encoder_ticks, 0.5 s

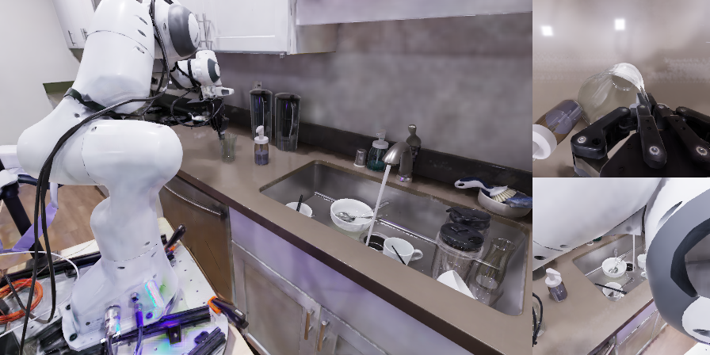R joints 52 39 -3 -79 -7 112 46, 474 512 102, 3 -18 -98, -14 97 -18, 6. Camera -22 -492 468, 53 71 -46, 80 -60 -1
2643,2495,2011,1144,1966,3327,2568,6

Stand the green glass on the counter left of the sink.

2637,2497,2016,1141,1982,3345,2547,0
